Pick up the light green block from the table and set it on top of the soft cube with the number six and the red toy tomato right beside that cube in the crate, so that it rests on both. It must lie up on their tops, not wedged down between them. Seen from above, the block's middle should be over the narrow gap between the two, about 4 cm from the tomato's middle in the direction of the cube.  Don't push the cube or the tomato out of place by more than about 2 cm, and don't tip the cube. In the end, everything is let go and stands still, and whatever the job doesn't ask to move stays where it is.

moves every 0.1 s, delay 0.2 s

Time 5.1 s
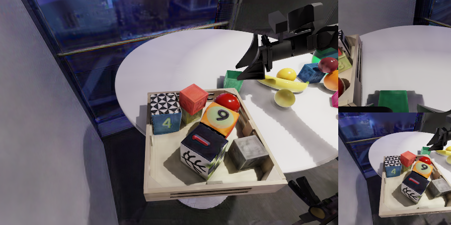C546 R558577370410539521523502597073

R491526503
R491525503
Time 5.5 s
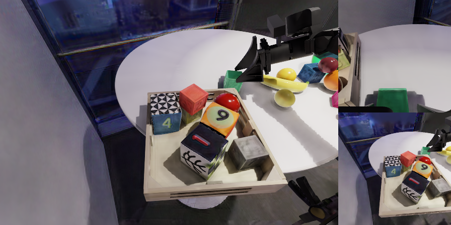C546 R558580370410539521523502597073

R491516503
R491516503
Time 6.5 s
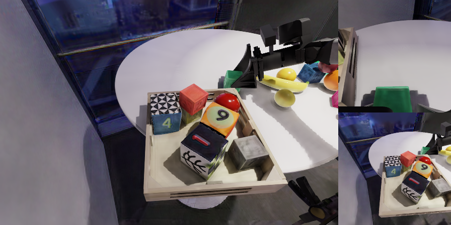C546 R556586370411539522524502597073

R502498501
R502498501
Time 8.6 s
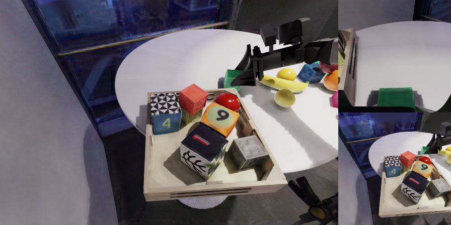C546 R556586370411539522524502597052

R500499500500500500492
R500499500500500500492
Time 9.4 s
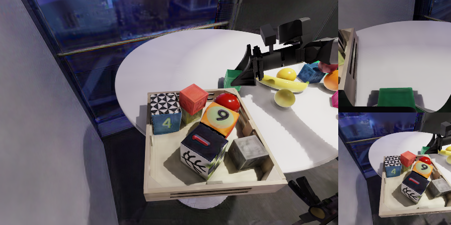C546 R556586370411540521524503597052

R498450496
R495436485501505501490
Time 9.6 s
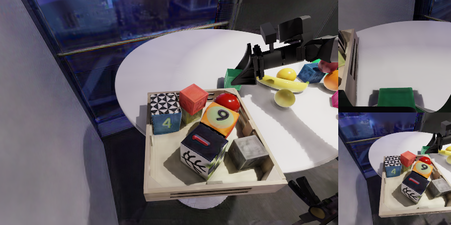C546 R556583371411540521524503597052

R492422475501510501490
R486423460501520501490
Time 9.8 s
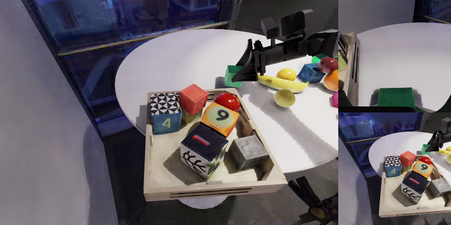C546 R556579370411541521525504597052

R479434450501528502490
R476458448500534502490
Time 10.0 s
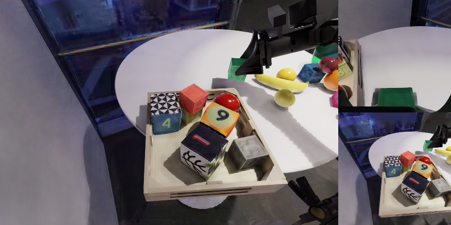C546 R555566365413541527531503595051

R477474457500539503490
R483485466500542504490
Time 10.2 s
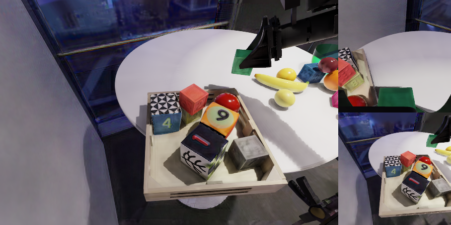C546 R550558353417543536542503591051

R490488471501545505490
R493486470502546505490
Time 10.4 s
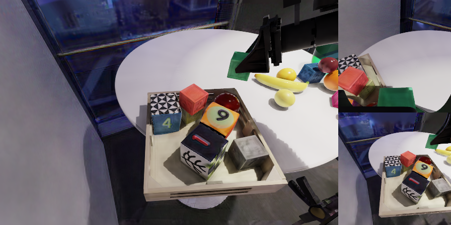C546 R545558344425546547554503584051

R493483467504545506490
R495482469504540507490
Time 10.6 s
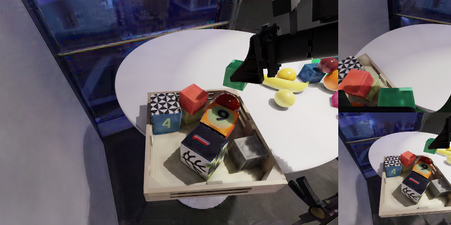C546 R542559337436548560569502573051

R500485471504535507490
R508491482502528506490
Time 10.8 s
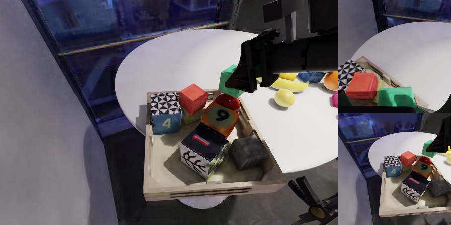C546 R537557329446546570579501561051

R512494488501522504490
R514495497501516503490
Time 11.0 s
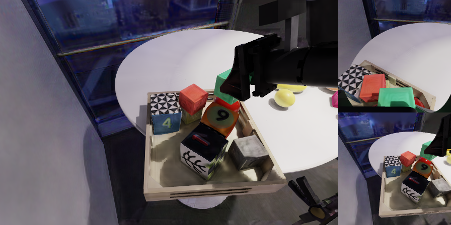C546 R534556324453544577586502551051

R513494500501511502490
R510493500501507502490
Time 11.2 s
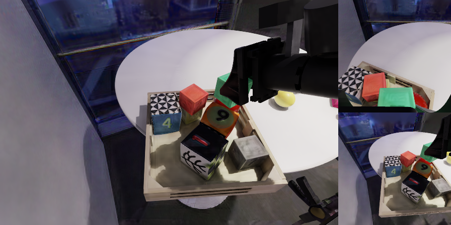C546 R536556324459543580590502544051

R507493498501505503490
R505493498501503503490
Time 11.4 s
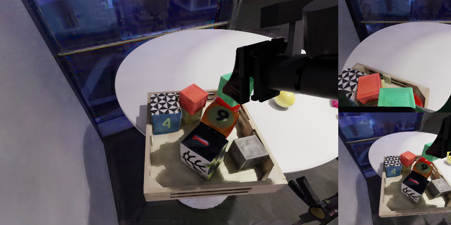C546 R537557324462543582591501542051

R505493498501503503490
R504494497500502502490
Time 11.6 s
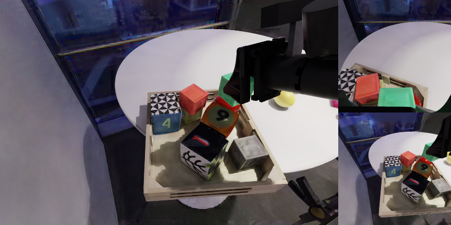C546 R538556325463543582591501540051

R502496497
R501499497
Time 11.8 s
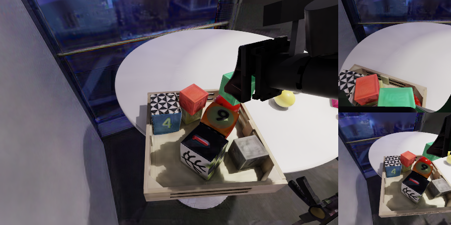C546 R538555324464542583592502539051

R500503498
R501505499
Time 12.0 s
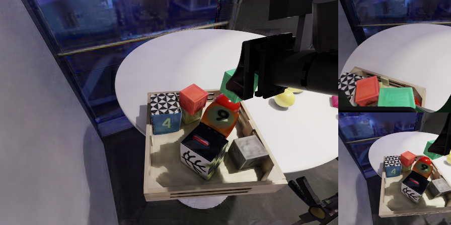C546 R538554324463541584592504539051

R501504500
R500503500
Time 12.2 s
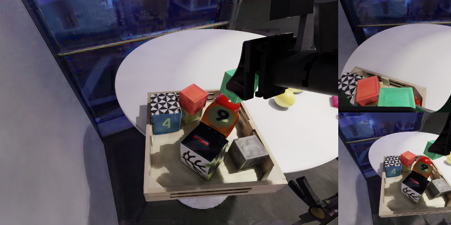C546 R538554324463541583592504539051

hold
hold
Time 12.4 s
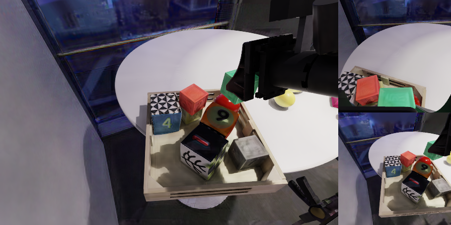C546 R539554324464542583592503539051

hold
R497505504500500500490
R495509508501501501490
R493513510
R491517513501502502490
R490521514501503502490
R490523514501503502490
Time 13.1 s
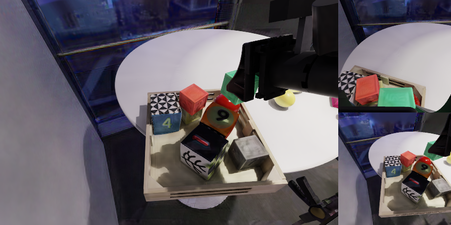C546 R538555324464542583592503539051

R491519513501502502490
R492514513502502503490
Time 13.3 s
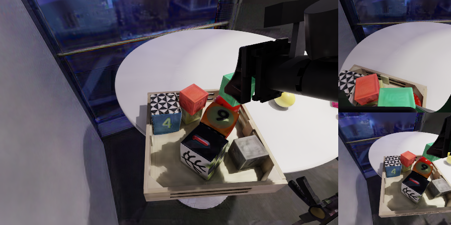C546 R538558324465543583592502538051

R492513512502502504490
R493514512502502503490
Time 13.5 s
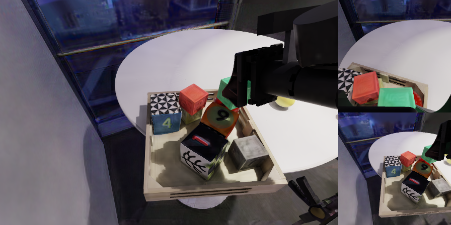C546 R537559325465543583592502538051

R494517511
R495520510
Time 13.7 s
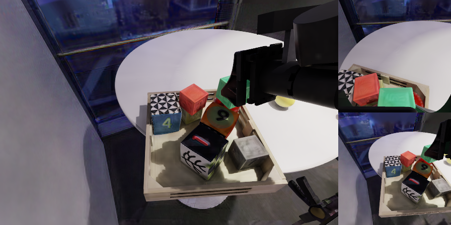C546 R536559325464542584592504538051

R496521510
R497520509
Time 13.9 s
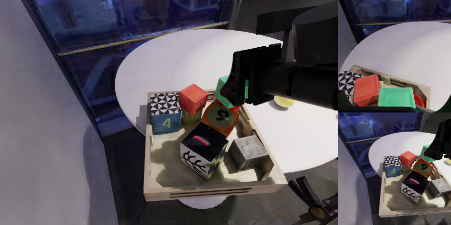C546 R536559325464541584592504538051

R497518509
R497516509
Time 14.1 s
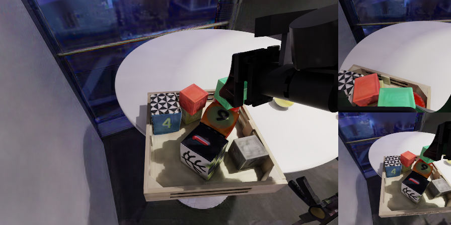C546 R536561325464541584592504538051

R496514510
R497515509
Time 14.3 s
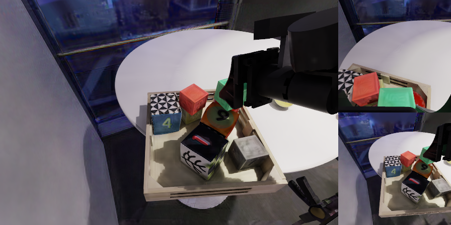C546 R536561325464542584592504538051

R497515509
R498513508
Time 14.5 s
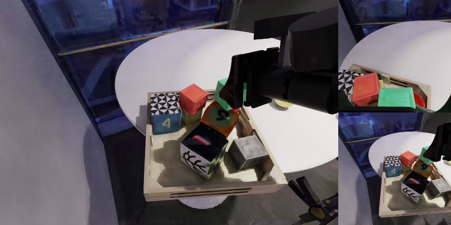C546 R536561326464541584593504538051

R500507507
R501500505
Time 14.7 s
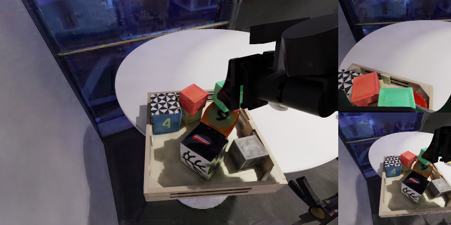C546 R535565326465542584593503537051

R501496503
R500497501
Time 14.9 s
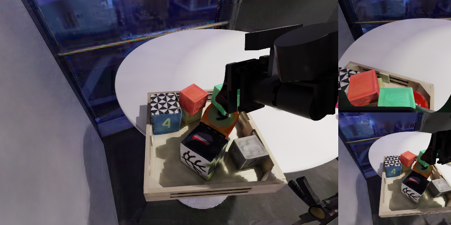C546 R535565327465541584593504537051

hold
hold
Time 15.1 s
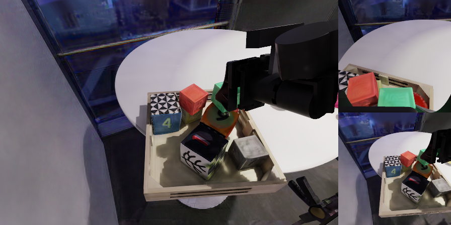C546 R535565328465540585593504536051

hold
hold
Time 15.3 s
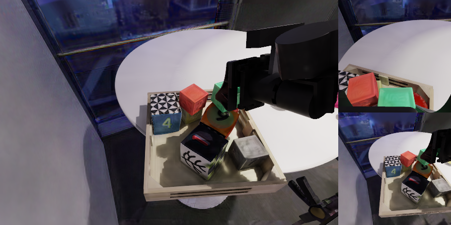C546 R535565328465540585593504536051

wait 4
R500499499500499500524
R500499499500499500524
R500499499500499500519
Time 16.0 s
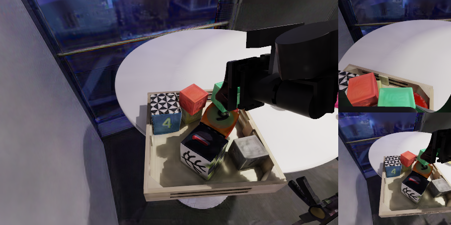C546 R535565328465540585593504536055

hold
hold
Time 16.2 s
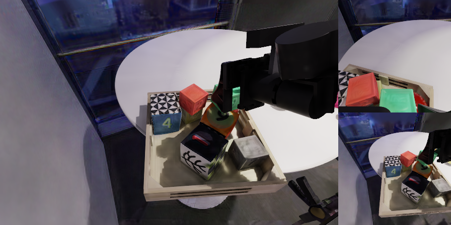C546 R535565328465540585593504536075

hold
R500498499
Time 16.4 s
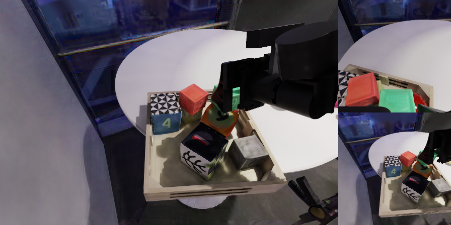C546 R535565328465541585593504536075

R499497500
R500490497
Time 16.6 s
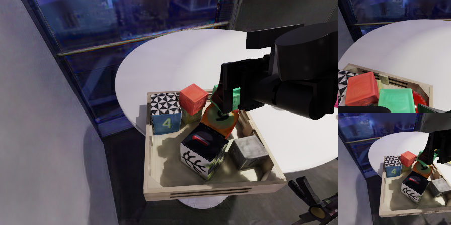C546 R536566328465541584593504536075

R501483495
R504472488
R507462482
R512453474
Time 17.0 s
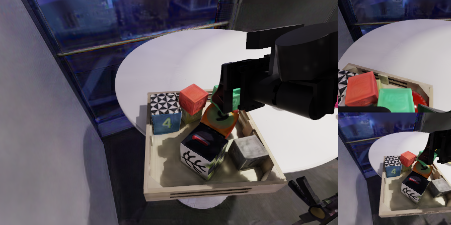C546 R536564328465540585593504536075

R514451467
R513459464
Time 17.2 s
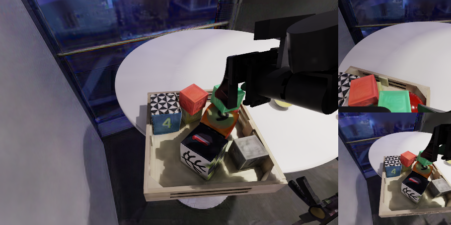C546 R538557326464539585593505537075

R514469465498501497500
R513481474498502496500
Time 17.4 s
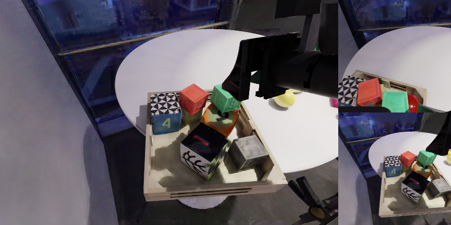C546 R538549321462537585592507538075

R513488481498503495500
R510493488498502496500
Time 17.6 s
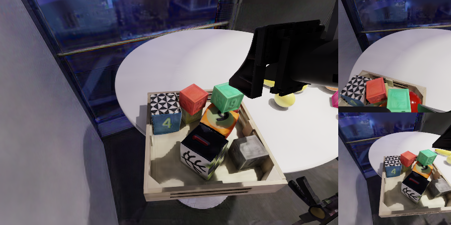C546 R539545317462538584592507538075

R507494491498502497500
R505492493
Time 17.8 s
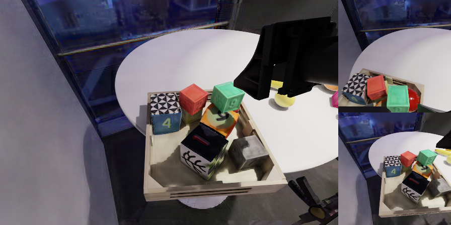C546 R541545315463539584593505538075

R504490494
R503488494
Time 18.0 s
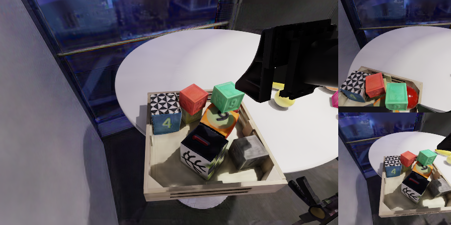C546 R541546315464541584593505537075

R502488494
R501488495
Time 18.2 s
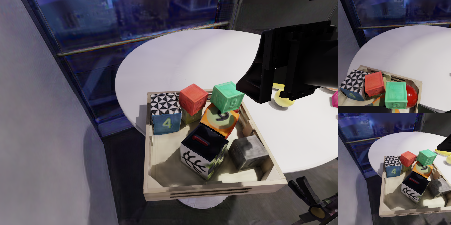C546 R542546315465541584593504537075

R501490497
R501495499
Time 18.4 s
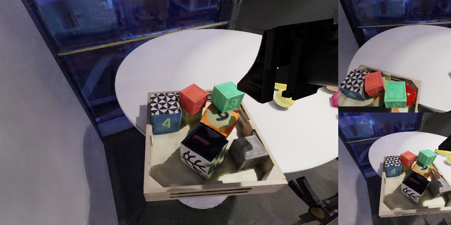C546 R542544314465541584593504537075

hold
R500503500
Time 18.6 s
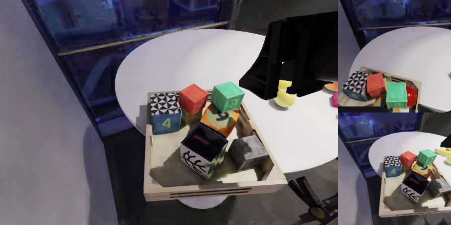C546 R542542313465540585593505536075

R500503500
R499503501
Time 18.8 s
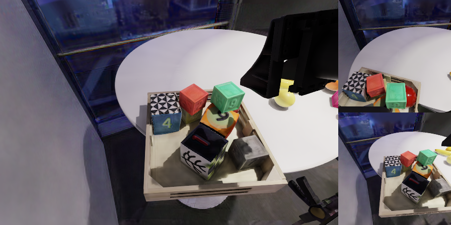C546 R542543313465540585593505536075

R499502501
R499502501
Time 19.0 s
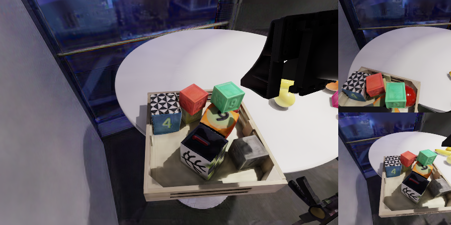C546 R542543313465541585593505536075

R499502501
R499502501
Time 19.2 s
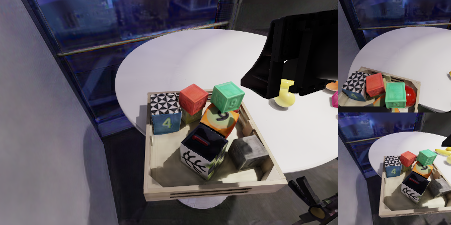C546 R542543313465541585593505536075

R499502501
R499502501
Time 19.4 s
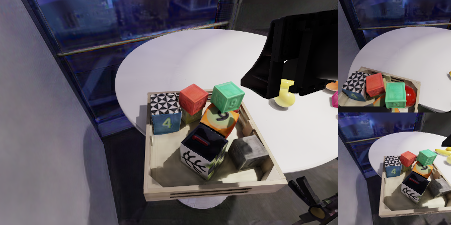C546 R542543313465541585593505536075

R499502500
R499502500
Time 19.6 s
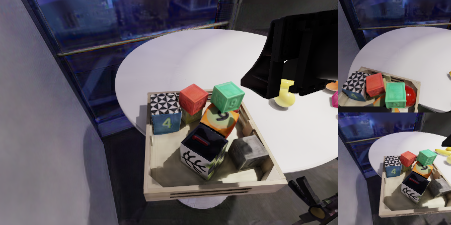C546 R542543313465541585593505536075

R499502501
R499502501
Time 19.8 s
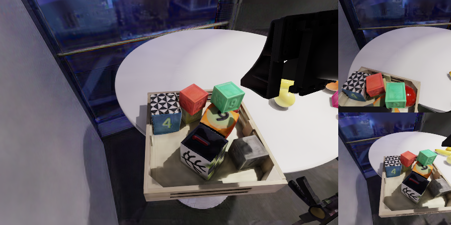C546 R542543313465541585593505536075

R499502500
R499502500
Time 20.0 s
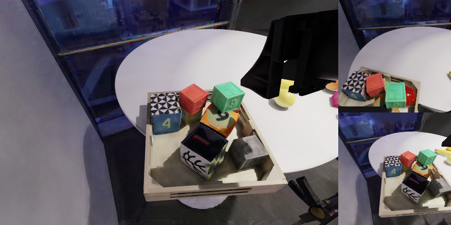C546 R542543313465541585593505536075

R499502500
R499502500
R499502500
R499502500
done
